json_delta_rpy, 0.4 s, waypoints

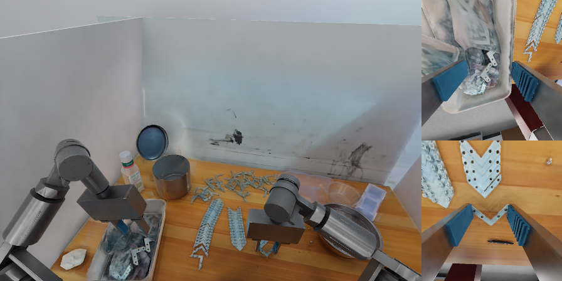R 367 -183 37, 0 -1 -100, -13 -99 0, 49. L 375 218 130, -3 -25 -97, -12 -96 25, 63. Base. Camera 53 0 691, 81 -1 -59, 0 -100 1

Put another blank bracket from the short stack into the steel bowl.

{"right": {"position": {"x": 36.5, "y": -133.9, "z": 63.2}, "rotation": {"roll": -1.6, "pitch": 0.1, "yaw": -30.3}, "grip": 0.09}, "left": {"position": {"x": 0.1, "y": 0.2, "z": 0.0}}, "base": {"forward": 0.0, "left": 0.1, "turn_left": 0.1}}
